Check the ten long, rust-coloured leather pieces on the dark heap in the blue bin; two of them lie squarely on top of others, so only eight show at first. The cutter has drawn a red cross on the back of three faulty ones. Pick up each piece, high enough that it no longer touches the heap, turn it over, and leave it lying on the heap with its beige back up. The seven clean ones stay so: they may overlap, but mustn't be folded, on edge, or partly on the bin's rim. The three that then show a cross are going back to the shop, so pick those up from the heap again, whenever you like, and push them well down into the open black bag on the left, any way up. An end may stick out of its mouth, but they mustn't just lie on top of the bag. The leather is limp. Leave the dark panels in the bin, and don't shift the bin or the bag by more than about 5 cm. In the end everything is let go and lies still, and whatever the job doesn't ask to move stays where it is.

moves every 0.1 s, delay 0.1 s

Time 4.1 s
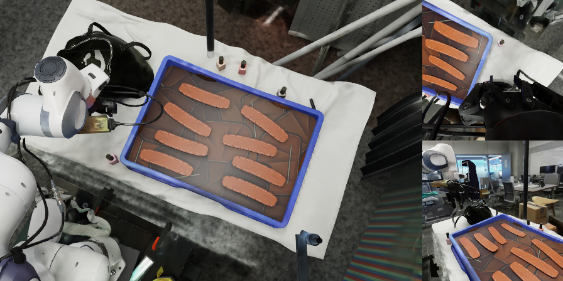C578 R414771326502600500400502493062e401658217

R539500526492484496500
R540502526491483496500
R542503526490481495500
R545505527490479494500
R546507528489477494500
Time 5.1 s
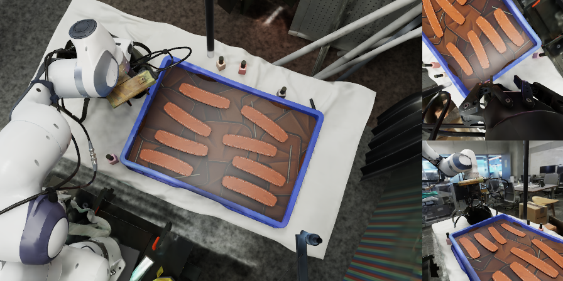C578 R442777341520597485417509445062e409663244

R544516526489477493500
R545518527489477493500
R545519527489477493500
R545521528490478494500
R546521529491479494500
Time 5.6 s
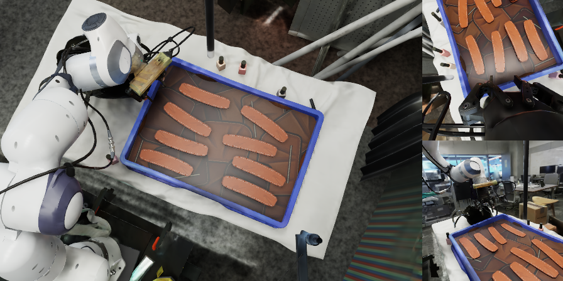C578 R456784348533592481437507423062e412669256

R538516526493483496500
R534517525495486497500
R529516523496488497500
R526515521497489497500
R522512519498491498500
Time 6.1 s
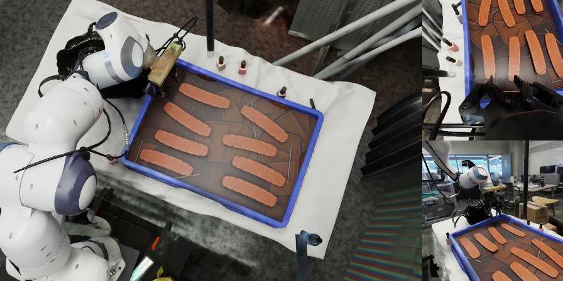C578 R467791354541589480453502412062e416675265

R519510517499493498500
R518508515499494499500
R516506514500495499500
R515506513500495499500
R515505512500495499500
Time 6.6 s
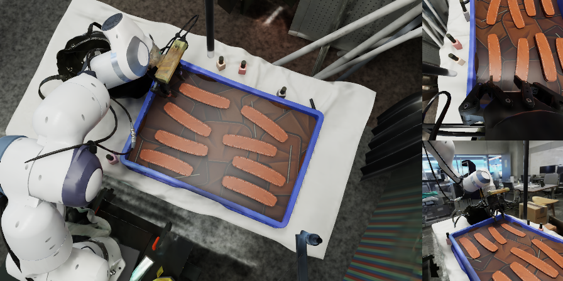C578 R471795357544588480459500409062e417679269

R514505512500495499500
R514506512500496499500
R512504511500496499500
R511502510500497499500
R509500510
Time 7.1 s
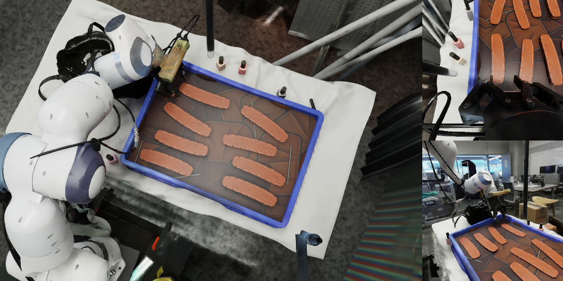C578 R473798358545587480462499408062e418680271

R508499509
R508498508
R508498508
R507499507
R505500505
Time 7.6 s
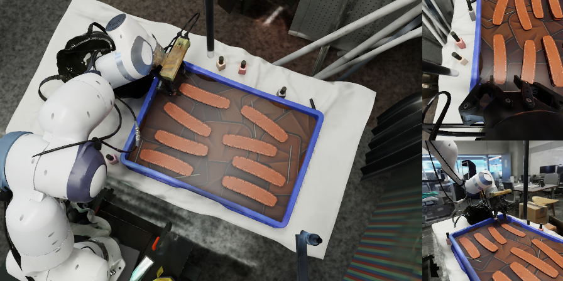C578 R474798359546587481463499407062e418681271

R503501503
hold
hold
hold
hold
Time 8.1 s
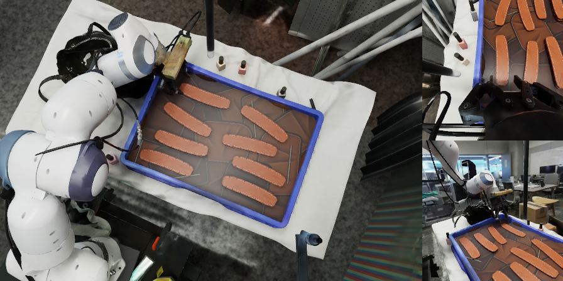C578 R476798361546587482464500407062e419682272

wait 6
R498504499
R498508499
R498512499
R498512498
R498513498
R499512498
R499512498
R499510498
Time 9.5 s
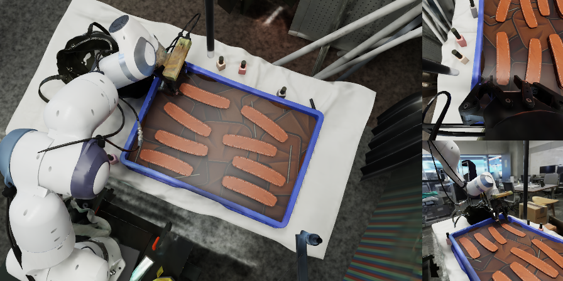C578 R475801361546587482465499407062e419683273

R500508498
R500507498
R500506498
R500505498
R500504498
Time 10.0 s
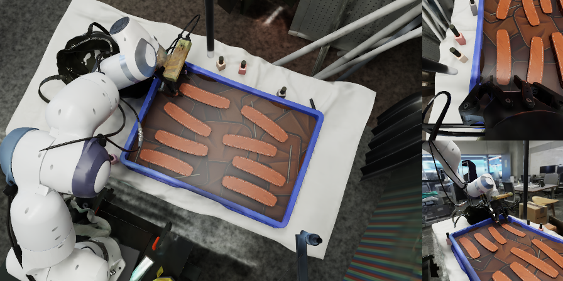C578 R475803361546587482465498406062e419684274

R500503498
R500502498
R500502498
R500502498
R499501499
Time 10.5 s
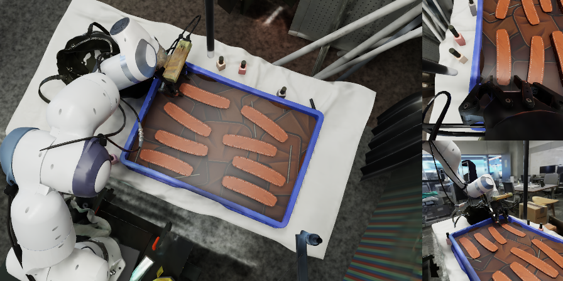C578 R475804361546587482464499407062e420684274

hold
hold
R499499500500500500463
R499499500500500500463
R499499500500500500466
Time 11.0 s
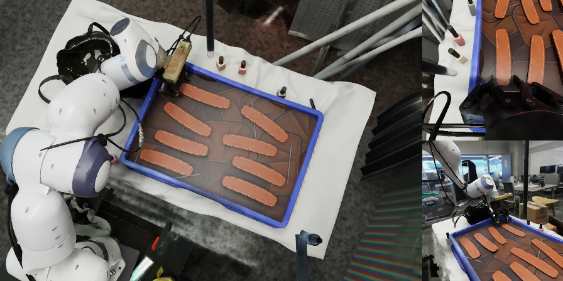C578 R475804360546587482463500407054e420684274

R500499499500500500476
R500500499500500500484
R500500499500500500484
R500500499500500500484
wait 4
R499486499501500503490
R498472500502500506490
R495450501504500511490
R491431501505499515490
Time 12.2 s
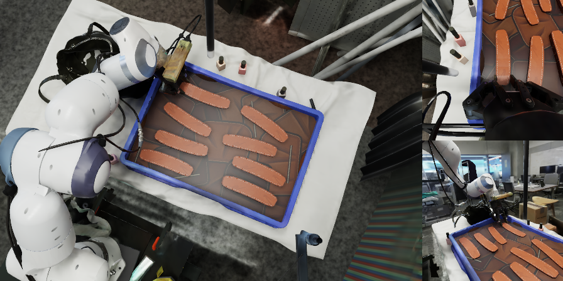C578 R475802361545588483463501407042e419683273

R485419501506499519490
R479414501506498520490
R470417504506498522490
R465421509506497523490
R461436517506497521490
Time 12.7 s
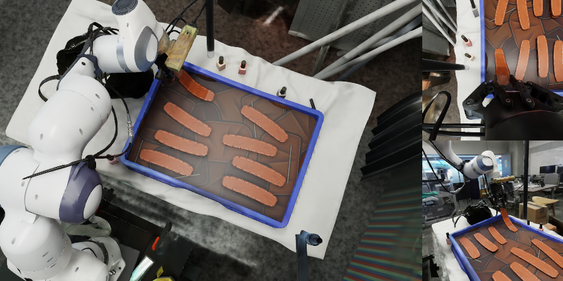C578 R471775363526596491461502408042e419673261

R461449523505497518490
R468467522503497514490
R475480519501497511490
R483488514500497509490
R488491512500497508490
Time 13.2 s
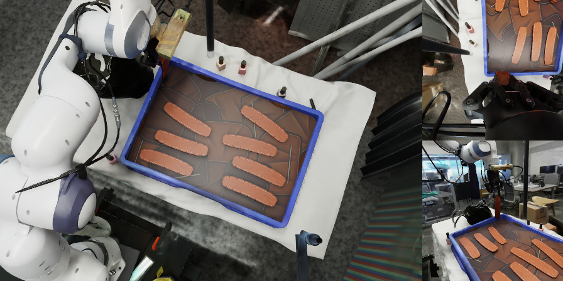C578 R460760368512599498461503408041e418670257

R490492512500497507490
R492493511499497506490
R491493511499497506490
R490492511500497506490
R491493511500497506490
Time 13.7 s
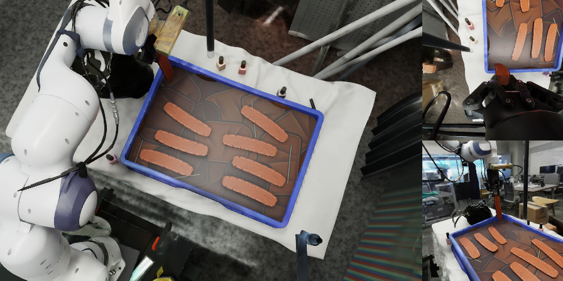C578 R458758370509600498461502408041e418671258

R493494509500497506490
R494494507499497506490
R495495506499497505490
R496495506499497505490
R496496506499497505490
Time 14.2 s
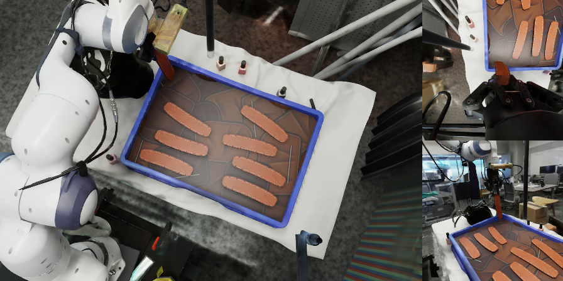C578 R456758371508600499461502408041e418671258

R497496506500498504490
R499497505500498503490
R499498503
hold
hold
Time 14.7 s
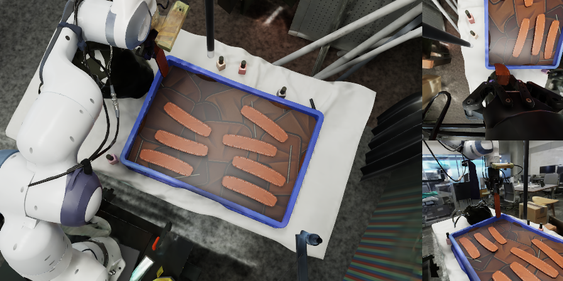C578 R455757373503600499464500407041e419672260

hold
R502512498501501503490
R505524496503501506490
R514536493504500509490
R522543491506500511490
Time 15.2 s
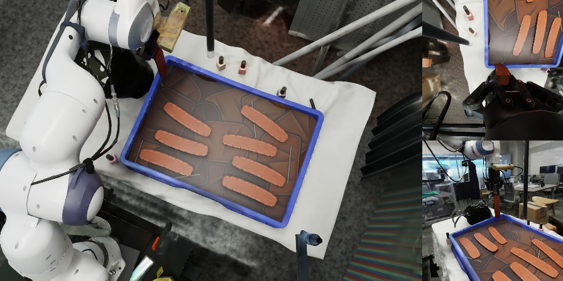C578 R455759373499600499464499407041e421673260

R524543490506500511490
R528539487506501510490
R530535486506501509490
R530531487506500508490
R532527486506500508490
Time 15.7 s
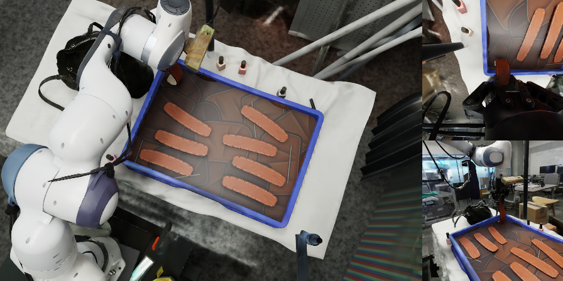C578 R466773369484599504464498407041e428676261

R534526486506500508490
R533525486506501508490
R535525486505501508490
R536525487505500508490
R535524488505500508490
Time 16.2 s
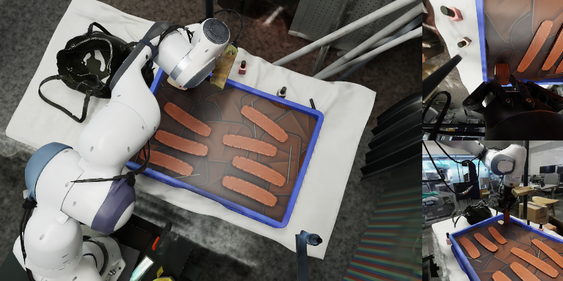C578 R479782363472596510463499407041e436679261

R535525489504500508490
R536525489503500508490
R534524490503500507490
R528522492502500505490
R523520494502500504490
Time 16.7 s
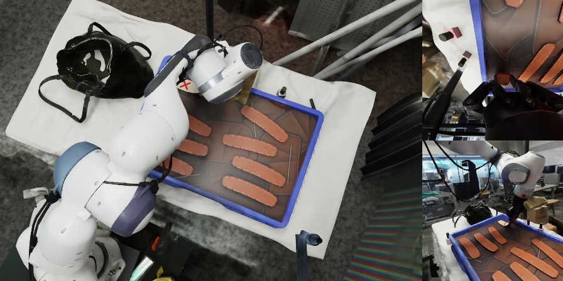C578 R493790357463592515463500407041e446686261

R513514498
R506509501
R501504502500499500521
R499501502500500500521
R499500501499500500521
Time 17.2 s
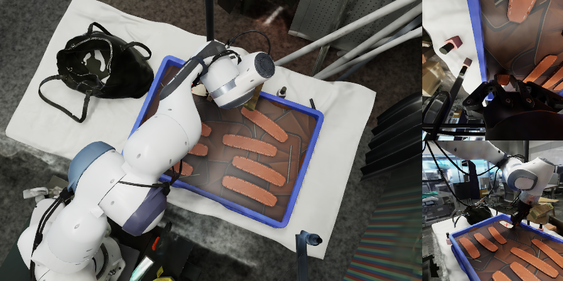C578 R497795356460590516464501407046e450690262

R499501499499500500512
R499502498
R499503498
R500503498
R500502498
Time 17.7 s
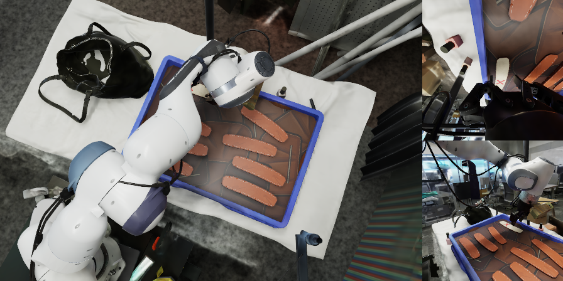C578 R497794357460590516464501407063e450690262

R500501498
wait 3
R494497496497501495500
R488495494495502491500
R479492490492504485500
R472489487490505480500
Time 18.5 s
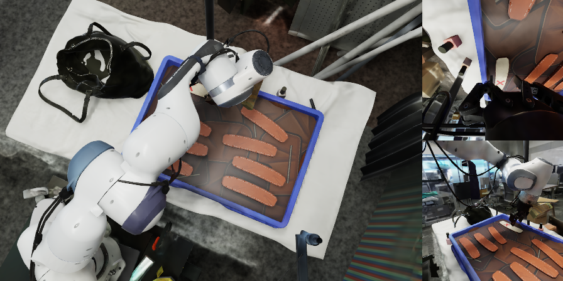C578 R496795357462591514463499407063e448689262

R467487482489505477500
R465486479489505476500
R465488476489505476500
R467491474490506476500
R468494474490506476500
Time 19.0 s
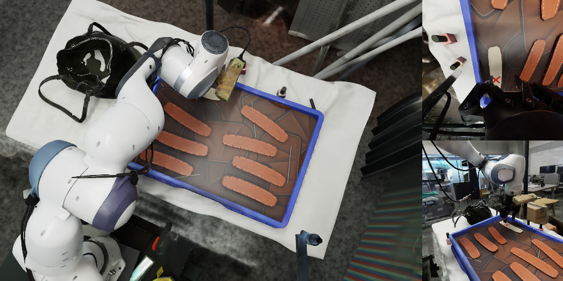C578 R485792355487599501458496409063e435679262

R469496475491506477500
R469499477491505477500
R469501478492505477500
R470504480492505478500
R472505482493504480500
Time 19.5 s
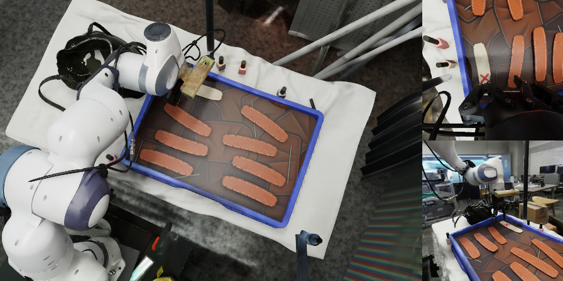C578 R474793349515598486451495413063e423673260

R479504485495503484500
R484503485495503487500
R488501486496503488500
R490501487497502490500
R491501490497502492500
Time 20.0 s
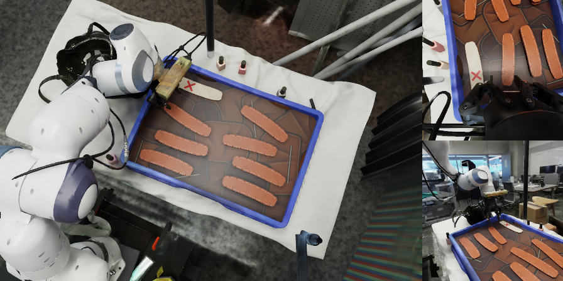C578 R466796345531592478447498415063e417673262

R492501491498501493500
R493502492498501493500
R493503492498501493500
R494503493498501494500
R494503495498500495500
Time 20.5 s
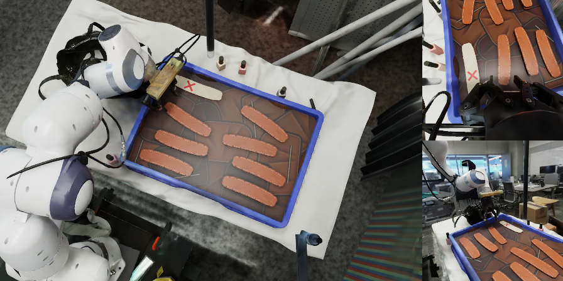C578 R464796343538589474445499416062e415673262

R496504496498500495500
R497503496499500496500
R499503497500500497500
R499502498
R500501498
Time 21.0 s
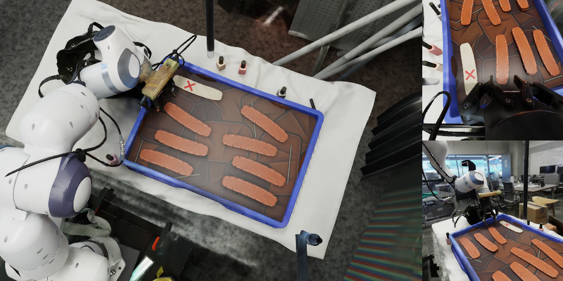C578 R462797343540587473445499417062e414673263

R500501498
R500501498
R499501498
R499501498
hold
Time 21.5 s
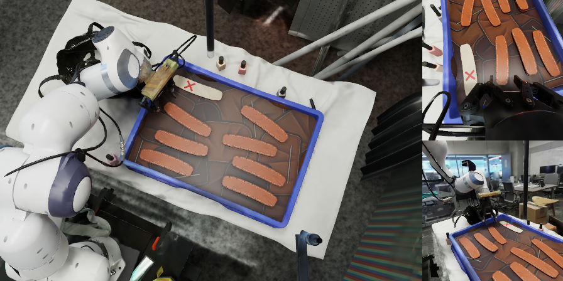C578 R462797342541587472445500417062e413673263

hold
hold
hold
hold
hold
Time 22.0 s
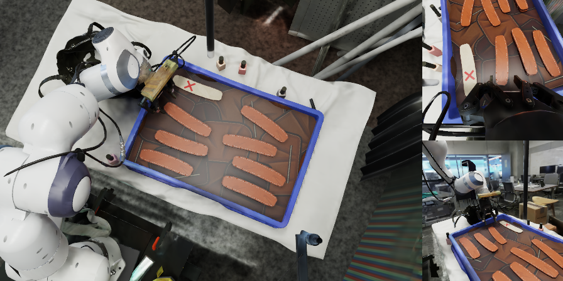C578 R462797342542587472445500417062e413673263

hold
hold
R499504500
R499509500
R500512500
R500513501
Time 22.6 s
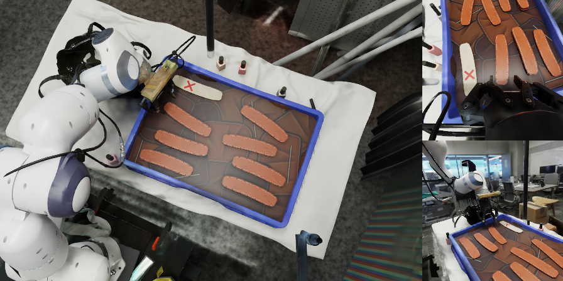C578 R462798342542587473445500416062e413673263

R501514502
R501515503
R502516503
R502514503
R502513504
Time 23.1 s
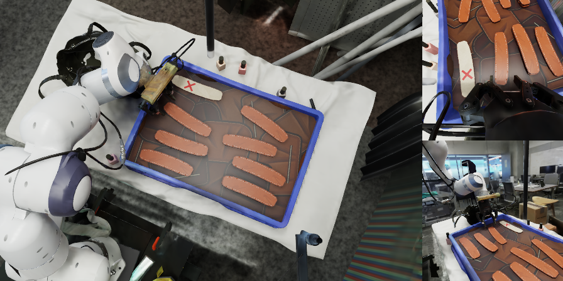C578 R462801341541587474445501416062e413674264

R502512504
R502510504
R502509504
R502507504
R502507504
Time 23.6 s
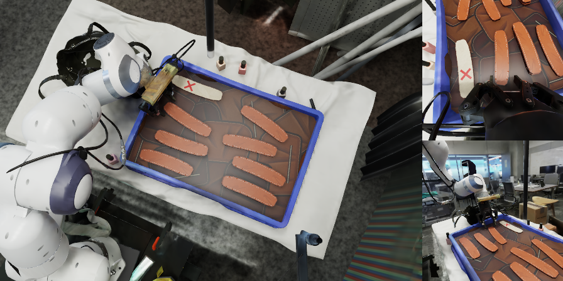C578 R462803341541587474445501416062e414674265

R502506504
R502504504
R502502505
R502500504
R501499503
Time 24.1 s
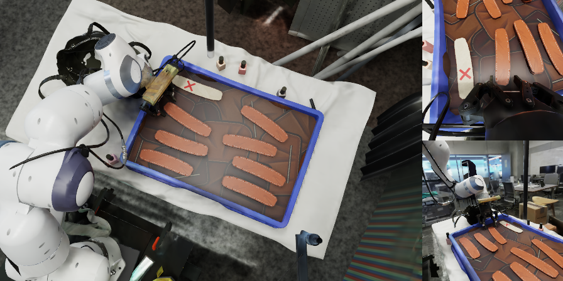C578 R462804342541587473445500416062e414675266

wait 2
R500499498
R500499498
R500499498
R500499498
R500499498
R500499498
R500499498
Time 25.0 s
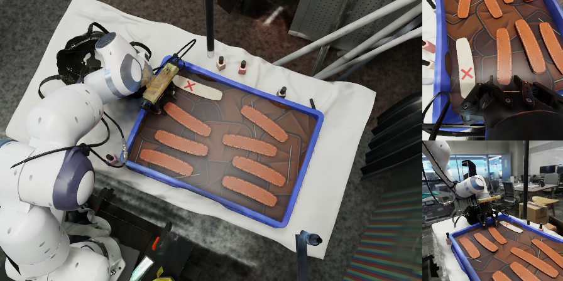C578 R462804343542587473445501416062e414676267

hold
R500499499499500500463
R499499499499500500463
R499499500500500500466
R499499501500499500476
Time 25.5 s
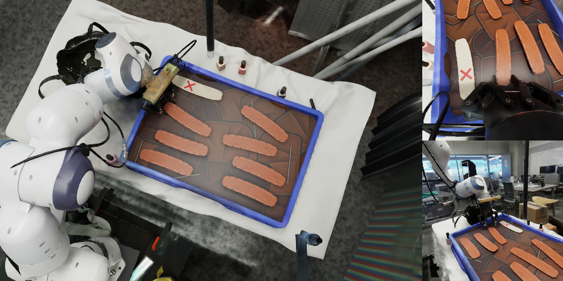C578 R462804342542587472445500417046e414676266

R499500501500499500484
R499500501500499500484
R499500501500499500484
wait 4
R497488501502500503490
R495476501503500505490
R492457503506500509490
R488441503507501512490
